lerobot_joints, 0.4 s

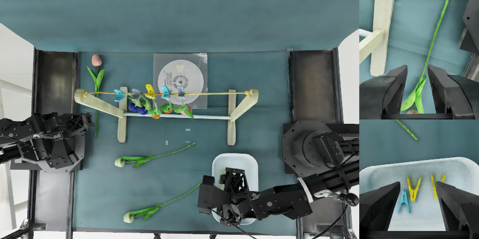R joints 23 -7 19 -5 61 31, -130 -117 201, -2 31 -95, 99 -12 -6, 36. L joints 24 -48 55 1 71 100, 68 329 160, 9 -15 -98, -24 96 -17, 20. Camera 7 -20 975, 10 4 -99, 1 -100 -3
{"right_j1.pos": 23.4, "right_j2.pos": -6.9, "right_j3.pos": 19.3, "right_j4.pos": -5.5, "right_j5.pos": 60.7, "right_j6.pos": 31.2, "right_grip.pos": 57, "left_j1.pos": 24.3, "left_j2.pos": -47.7, "left_j3.pos": 55.5, "left_j4.pos": 0.8, "left_j5.pos": 71.5, "left_j6.pos": 99.9, "left_grip.pos": 32}

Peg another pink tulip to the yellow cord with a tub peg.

{"right_j1.pos": 28.8, "right_j2.pos": 1.3, "right_j3.pos": 26.4, "right_j4.pos": -6.1, "right_j5.pos": 54.8, "right_j6.pos": 40.6, "right_grip.pos": 59, "left_j1.pos": 37.4, "left_j2.pos": -30.2, "left_j3.pos": 60.2, "left_j4.pos": -6.9, "left_j5.pos": 64.2, "left_j6.pos": 130.4, "left_grip.pos": 34}
